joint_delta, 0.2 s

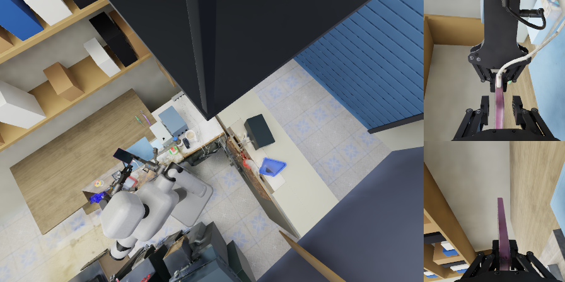R joints -38 -3 -12 -123 88 0 -1, 396 -131 137, 99 14 -9, -11 12 -99, 11. L joints -7 26 29 -102 50 -47 -22, 358 -62 150, 20 -97 -14, -11 12 -99, 29. Camera -209 -324 1353, 13 -19 -97, -84 -54 -1

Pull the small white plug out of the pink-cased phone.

R500500500500500500500489 L493473519508521516498493
